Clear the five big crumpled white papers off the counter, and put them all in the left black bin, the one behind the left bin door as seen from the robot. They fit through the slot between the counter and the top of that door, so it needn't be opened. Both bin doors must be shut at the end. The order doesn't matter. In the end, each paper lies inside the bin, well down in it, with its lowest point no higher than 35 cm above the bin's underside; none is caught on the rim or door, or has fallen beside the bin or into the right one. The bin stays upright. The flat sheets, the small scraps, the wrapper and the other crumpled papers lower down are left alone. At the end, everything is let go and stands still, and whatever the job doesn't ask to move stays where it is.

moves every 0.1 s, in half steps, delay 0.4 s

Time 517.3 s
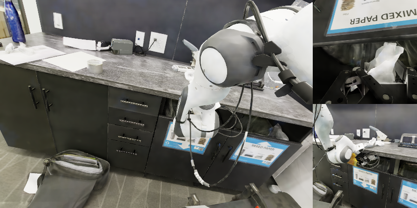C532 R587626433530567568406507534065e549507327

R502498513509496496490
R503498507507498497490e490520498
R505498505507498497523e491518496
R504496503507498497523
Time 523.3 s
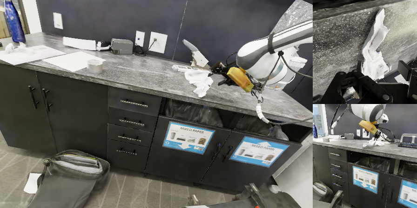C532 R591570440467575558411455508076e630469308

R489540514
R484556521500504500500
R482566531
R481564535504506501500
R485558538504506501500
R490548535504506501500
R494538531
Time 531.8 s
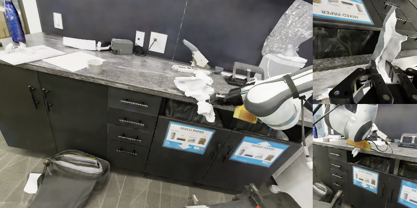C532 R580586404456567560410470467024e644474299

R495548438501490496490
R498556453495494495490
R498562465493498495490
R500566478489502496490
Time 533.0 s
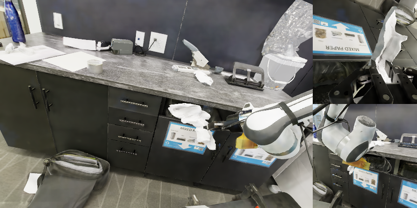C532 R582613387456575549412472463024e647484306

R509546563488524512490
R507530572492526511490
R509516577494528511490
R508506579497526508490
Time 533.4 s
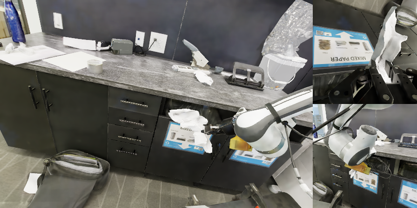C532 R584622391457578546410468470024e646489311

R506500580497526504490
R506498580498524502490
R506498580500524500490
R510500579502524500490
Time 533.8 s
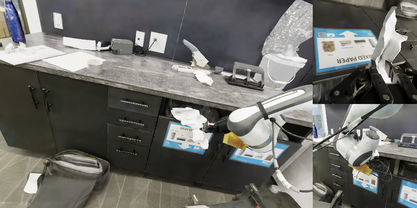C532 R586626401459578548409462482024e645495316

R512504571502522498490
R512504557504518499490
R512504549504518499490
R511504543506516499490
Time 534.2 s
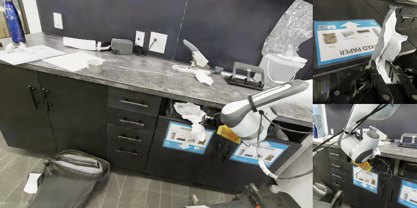C532 R587626412463577552408461492024e641497320

R510504536506516499490
R508504532504514499490
R506504523504512499490
R504502521504510499490
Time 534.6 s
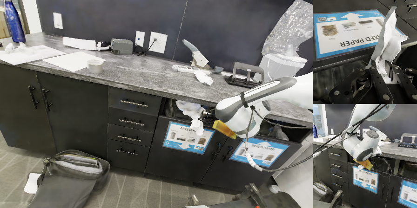C532 R588626421467577555408461498024e637498324

R504500521504510499490
R506500523504510499490
R506500523504510499490
R505500519504510499490
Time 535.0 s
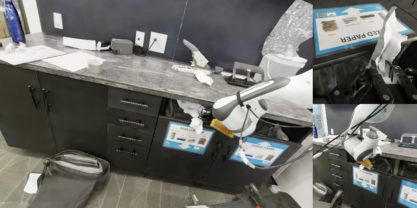C532 R589626425469576557408461502024e635500326

R504500513502508498490
R503502507502508498490
R503500505502506498540
R504500503502506498540
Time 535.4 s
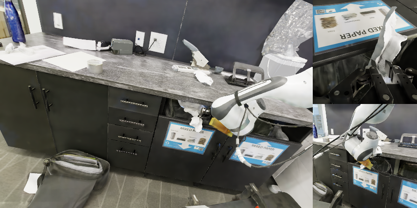C532 R590626427470576558408461503024e634500327

R504500503502506498540
R502500502502504498540
R500498500502502500540
R500498500500502500538
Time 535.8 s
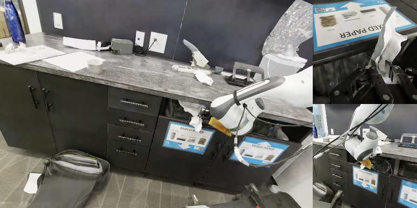C532 R590626428471575559408462504028e633501328

R500498500500500500530
R502498498500500500521
R500498498500498500513
hold
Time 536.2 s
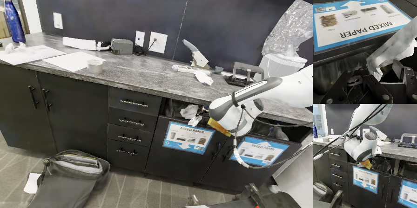C532 R590626429473575560408462506062e632501328

hold
hold
hold
hold
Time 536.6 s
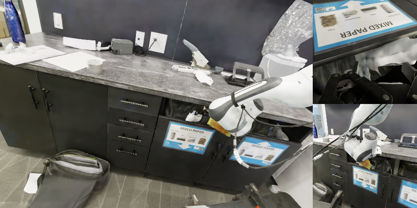C532 R590627429473575560408462506088e632501329

hold
hold
hold
hold
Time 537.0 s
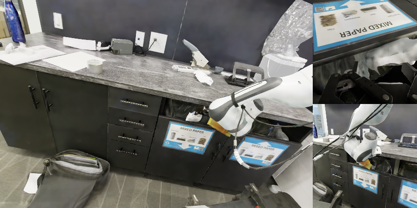C532 R590626429473575561408462506088e632501329

hold
hold
R496498497
hold
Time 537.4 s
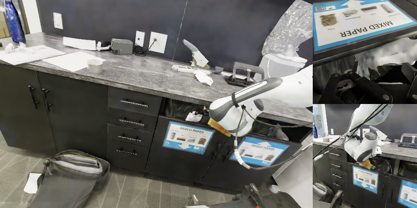C532 R590626429473575561408462506088e632501328

hold
hold
hold
hold
hold
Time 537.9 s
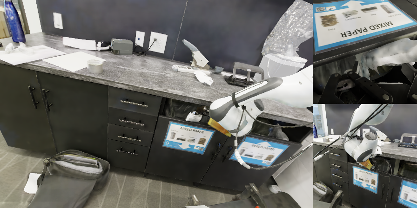C532 R590626429473575560408462506088e632501328

hold
hold
hold
hold
hold
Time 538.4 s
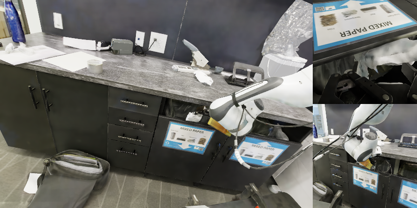C532 R590626429473575560408462506088e632501328

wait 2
R500490490
R499480482
R498466467
R498456457
R500462465
R502474476
R502484488
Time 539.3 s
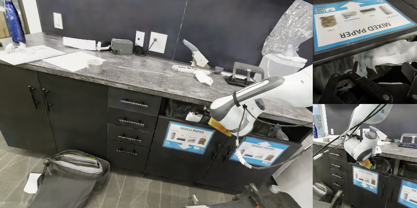C532 R590625427472575560408461505088e632499327

R503492496
R502494502
R501496504
R501498504
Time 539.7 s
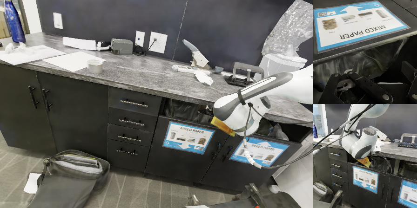C532 R589621422472576559408461505088e633494325

R501500504
hold
hold
hold
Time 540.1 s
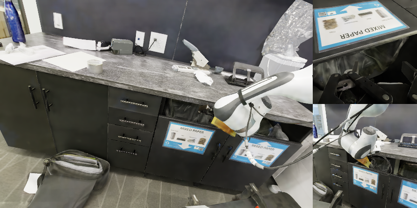C532 R589620422472575560408462505088e633493325

R502470488494502491460
R505440472489502482460
R508402457487502473460
R510372443484500467460
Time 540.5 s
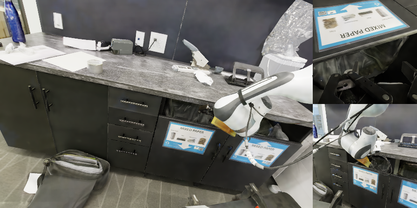C532 R590620422472575560408462506088e632492324

R519350453489498472460
R529336463494498477460
R540358501501496486460
R547388533501496492460
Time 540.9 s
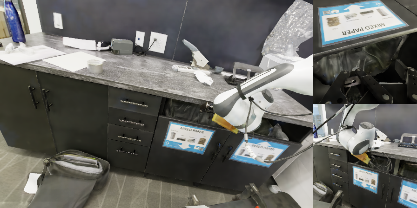C532 R590613420478578559406467508062e626484322

R541426556503494496469
R532454573502494500478
R522472581502494500488
R515482586502494500500
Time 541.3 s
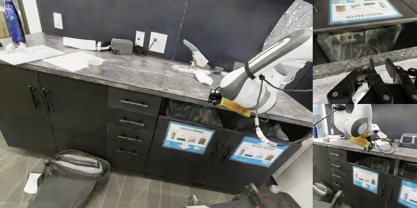C532 R593588420486579559403478506022e614464311

R512490590502492500500
R512496594502492500500
R513500596502492498500
R513502598503492496500
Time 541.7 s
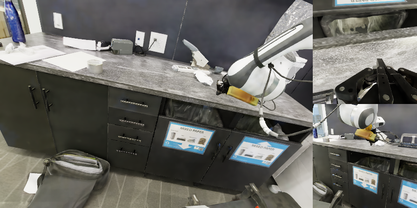C532 R598580429486578561402479506000e614462308

R513504598503490494500
R513506598503490494500
R515508598503490494500
R517510599503490492500
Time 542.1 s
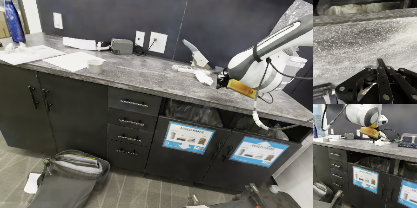C532 R600577438486577562403478505000e615465311

R517512599503490492500
R517512599504492491500
R516512601504492491500
R516514601504492491500
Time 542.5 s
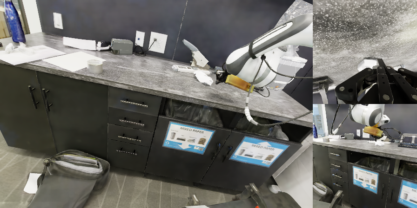C532 R602574451486576564402480502000e615470316

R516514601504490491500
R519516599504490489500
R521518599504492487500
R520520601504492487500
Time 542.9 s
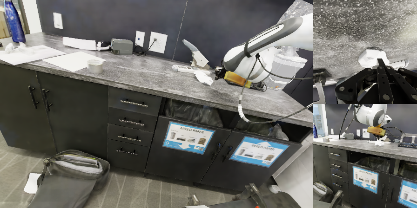C532 R604573461487575565402482501000e614474321

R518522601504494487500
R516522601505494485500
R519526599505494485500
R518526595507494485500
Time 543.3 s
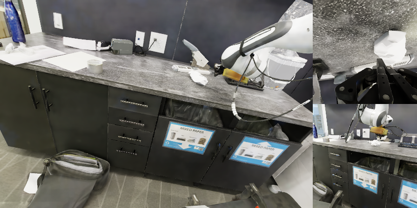C532 R606572472488573567401485499000e613481327

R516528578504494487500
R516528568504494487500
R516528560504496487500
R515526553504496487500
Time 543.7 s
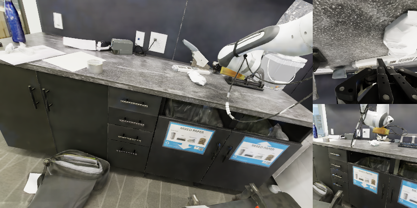C532 R608571483491572569401490498000e610490332

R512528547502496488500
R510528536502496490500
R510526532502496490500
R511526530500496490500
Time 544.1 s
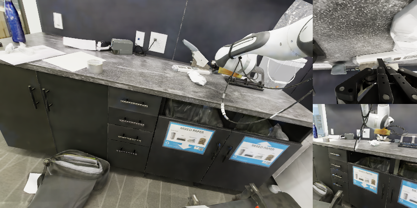C532 R609571491493570571400493497000e608498336

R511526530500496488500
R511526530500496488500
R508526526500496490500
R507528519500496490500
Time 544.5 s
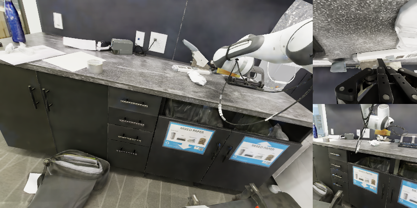C532 R610572496494568573400495497000e607504338

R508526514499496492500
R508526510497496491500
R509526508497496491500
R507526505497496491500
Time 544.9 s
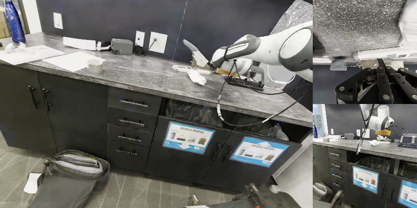C532 R610572499495567574400497497000e606508340

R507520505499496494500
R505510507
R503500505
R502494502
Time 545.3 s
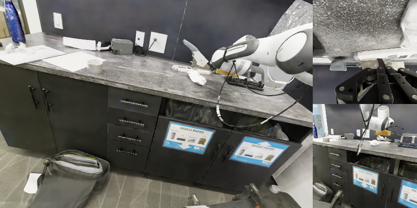C532 R610574499496568573400498496000e605510340

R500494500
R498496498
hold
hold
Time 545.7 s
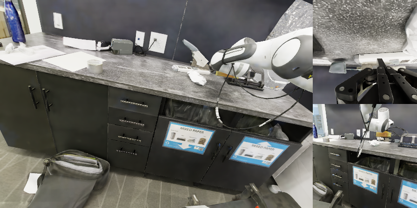C532 R611576500496568573400500495000e605513341

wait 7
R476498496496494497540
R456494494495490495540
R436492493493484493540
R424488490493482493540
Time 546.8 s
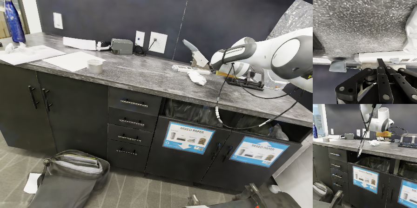C532 R611575500496568573400500495000e605513341

R425488489492480490540
R428488485492480490540
R431490486492482490540
R440490485494482491540
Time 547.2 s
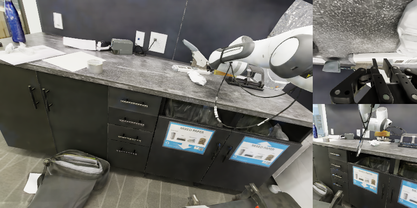C532 R603575500494569572401503489028e603512341

R453492488495486493534
R463494489495488493526
R472494489495490493517
R473494491497490495509
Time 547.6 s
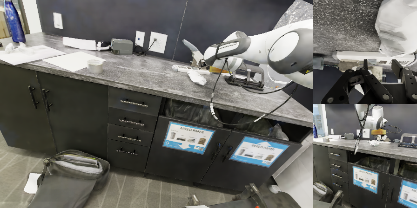C532 R593574499491572569402506481058e600510341

R477494492497492495500
R483494493497494495500
R485494493497494495500
R485494493499494496500
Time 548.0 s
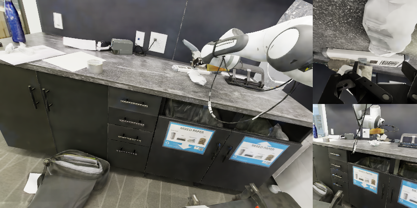C532 R587573498489573567404508475088e598509341

R485494493499494496500
R483494493498494498500
R489494494
R493494495
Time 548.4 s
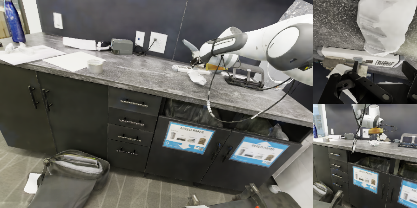C532 R584573497488574566404509472088e597508341

R499496496
R499496496
R501496496
R501496496
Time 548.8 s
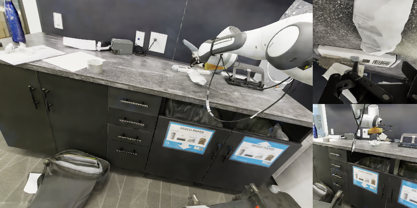C532 R582573497487574566405510470088e597508341

R501496496
hold
hold
hold
hold
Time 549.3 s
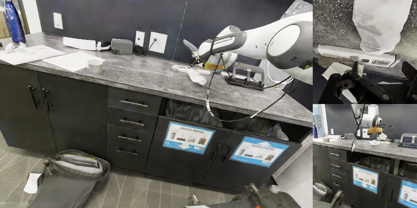C532 R582572497487575565405510470088e597507341

hold
hold
hold
hold
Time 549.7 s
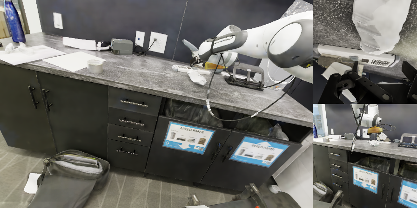C532 R582572496487575565405510469088e597506340

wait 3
R501522506
R501544508
R500564512500502498500
R501578516
R500576522
R501568529506502499500
R498554532509502497500
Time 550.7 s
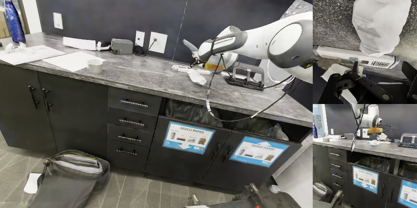C532 R582574496487575564405510469088e597507341

R496542532509502497500
R495530530509502497500
R495520528509502497500
R496512524507502497500
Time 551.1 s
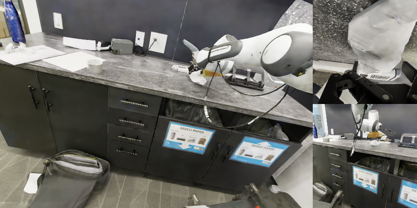C532 R582587495487577562405509469088e597514342

R498508520506502499500
R499506518
R499506516
R498504514504502499472
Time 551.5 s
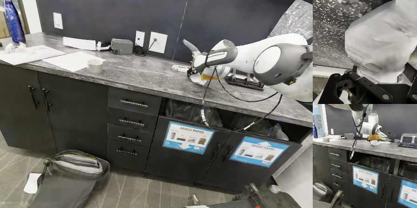C532 R582590497487576563405509469088e596520342

R496504513504500499472
R496500513504502499460
R500492512504502499460
R504494511504502499460
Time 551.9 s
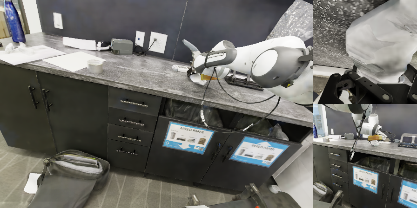C532 R582591497487576563405509470086e595522343

R505494507502502500460
R507494507502502500460
R507494505
R507494505
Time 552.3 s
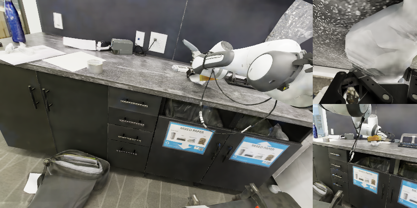C532 R581591498488576564405511469075e594525343

R507494505
R507494505
R508480501
R507464495
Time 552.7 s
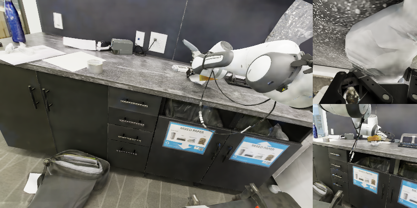C532 R581591499488576564405511469075e594525343

R506436489
R506408481
R507410481
R511424482
R515448484501504504490
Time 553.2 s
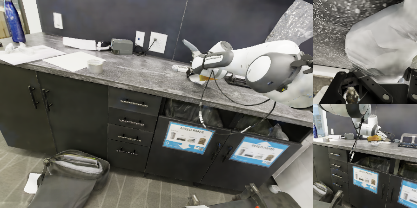C532 R581591499488576564406511469075e594524343

R517466487501506504490
R516472489501506504490
R510478490
R500488488
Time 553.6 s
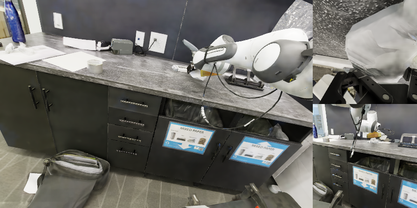C532 R579584498487575564406512468075e594517342

R492502486
R490512488
R493516493
R496512499
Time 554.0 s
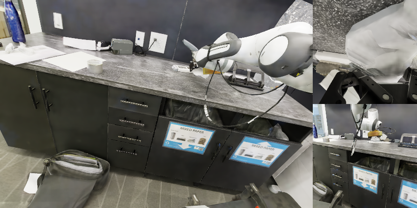C532 R583578498488574566405511471075e596512342

R499506504
R499500506
R499498506
R499498506
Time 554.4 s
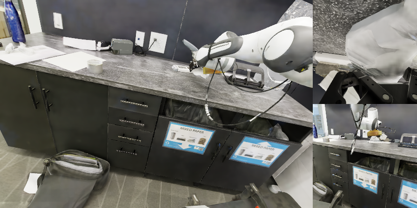C532 R581580495488575565405510470075e596509341

R499498506
R499498506
R499498506
R499498506
R499500506
R499502504
R497504504
R500504502
R500504502
